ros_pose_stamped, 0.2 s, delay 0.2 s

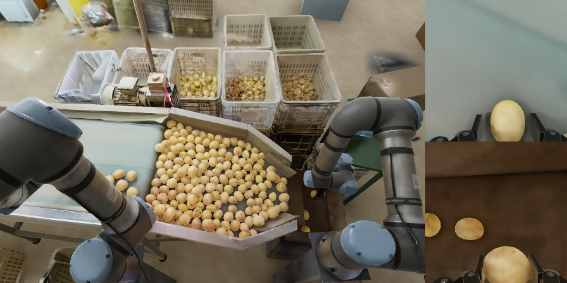R 364 -530 -369, -17 20 -97, 96 -17 -20, 49. L 358 641 3, 0 0 -100, 25 -97 0, 56. Camera -123 36 950, 56 -1 -83, -6 -100 -3
right_pose: {position: {x: 0.3640, y: -0.5303, z: -0.3689}, orientation: {x: -0.765, y: -0.631, z: -0.001, w: 0.132}}
right_gripper: {position: 0.0489}
left_pose: {position: {x: 0.3577, y: 0.6405, z: 0.0034}, orientation: {x: 0.992, y: 0.128, z: 0.000, w: 0.001}}
left_gripper: {position: 0.0558}

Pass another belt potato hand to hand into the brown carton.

right_pose: {position: {x: 0.3715, y: -0.5180, z: -0.4678}, orientation: {x: -0.762, y: -0.631, z: -0.017, w: 0.141}}
right_gripper: {position: 0.0090}
left_pose: {position: {x: 0.3580, y: 0.6395, z: -0.0032}, orientation: {x: 0.992, y: 0.128, z: 0.000, w: 0.000}}
left_gripper: {position: 0.0160}
